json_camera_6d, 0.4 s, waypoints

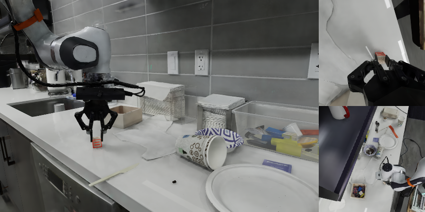R -209 107 710, -5 98 18, -95 1 -32, 29. Camera 288, -3 -97 -22
{"arm": {"position": [-0.209, 0.107, 0.710], "rotation": [0.312, 0.190, -0.931, -0.949, 0.009, -0.316], "gripper": 0.029}}

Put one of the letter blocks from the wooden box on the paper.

{"arm": {"position": [-0.212, 0.106, 0.708], "rotation": [0.315, 0.193, -0.929, -0.948, 0.011, -0.320], "gripper": 0.000}}
